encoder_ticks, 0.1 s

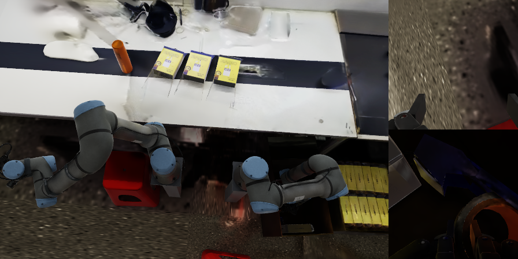R joints -164 -195 -87 -10 78 -221, -88 -587 -605, -30 29 -91, 54 84 9, 20. L joints 24 -118 -100 -28 74 39, -99 943 111, 9 46 -88, 95 -31 -7, 88. Camera -328 45 1475, 37 3 -93, 8 -100 0
182,-170,1062,1934,2938,-463,20,2321,710,908,1724,2894,2494,88

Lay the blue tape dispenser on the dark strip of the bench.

205,-71,972,1912,2956,-464,0,2321,710,908,1724,2894,2494,88
